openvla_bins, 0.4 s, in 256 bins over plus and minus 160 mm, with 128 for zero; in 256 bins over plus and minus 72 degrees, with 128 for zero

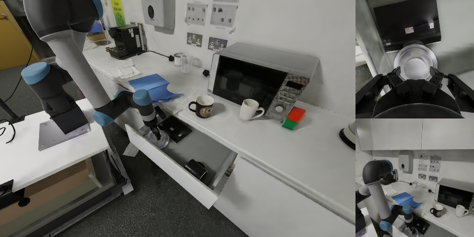R -135 94 854, 11 68 72, 53 57 -63, 85. Camera 509, 0 -73 -68

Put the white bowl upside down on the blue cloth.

128 128 129 128 128 128 134
